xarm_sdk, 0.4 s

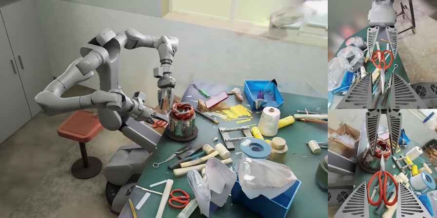R 418 -237 252, 40 61 -68, 89 -7 46, 82. L 413 -135 282, 26 -73 -63, -89 7 -45, 51. Camera 899 -1457 1226, -29 77 -56, 94 35 0
right.set_servo_cartesian([417.8, -237.1, 251.5, 146.4, -34.7, 106.4])
right.set_gripper_position(584)
left.set_servo_cartesian([412.8, -134.9, 282.2, -144.8, -39.2, -118.6])
left.set_gripper_position(363)

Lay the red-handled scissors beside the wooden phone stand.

right.set_servo_cartesian([418.0, -237.1, 251.6, 146.4, -34.7, 106.5])
right.set_gripper_position(300)
left.set_servo_cartesian([417.4, -144.8, 269.5, -144.9, -39.1, -118.5])
left.set_gripper_position(315)
